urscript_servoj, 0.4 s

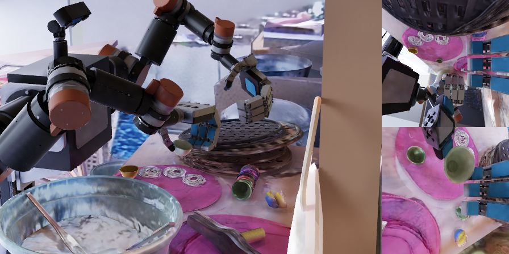R joints -133 -88 -52 84 -96 -37 55, 382 -18 188, -7 -2 -100, -73 -68 6, 33, tips -98 -60 139, -104 -118 139, -71 -123 130, -41 -132 121. L joints -68 64 -124 104 -53 3 20, 477 237 280, -62 -71 -35, 68 -26 -68, 43, tips -101 62 138, -101 118 136, -75 135 135, -45 145 129. Camera 894 -1679 825, -27 91 -32, 96 28 0
servoj([-2.3257, -1.5285, -0.9035, 1.4687, -1.6728, -0.6432, 0.9616]) # right
rq_move(196) # right
set_thumb([-0.098, -0.060, 0.139]) # right
set_index([-0.104, -0.118, 0.139]) # right
set_middle([-0.071, -0.123, 0.130]) # right
set_ring([-0.041, -0.132, 0.121]) # right
servoj([-1.1788, 1.1250, -2.1604, 1.8159, -0.9239, 0.0475, 0.3493]) # left
rq_move(180) # left
set_thumb([-0.101, 0.062, 0.138]) # left
set_index([-0.101, 0.118, 0.136]) # left
set_middle([-0.075, 0.135, 0.135]) # left
set_ring([-0.045, 0.145, 0.129]) # left

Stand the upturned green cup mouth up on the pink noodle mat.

servoj([-2.4733, -1.7771, -0.9465, 1.1852, -1.7916, -0.7332, 0.8490]) # right
rq_move(198) # right
set_index([-0.104, -0.119, 0.139]) # right
servoj([-1.2995, 0.8171, -2.0124, 1.8274, -0.6125, 0.3250, 0.6269]) # left
rq_move(187) # left
set_thumb([-0.101, 0.064, 0.137]) # left
set_index([-0.097, 0.112, 0.134]) # left
set_middle([-0.072, 0.129, 0.133]) # left
set_ring([-0.043, 0.140, 0.125]) # left
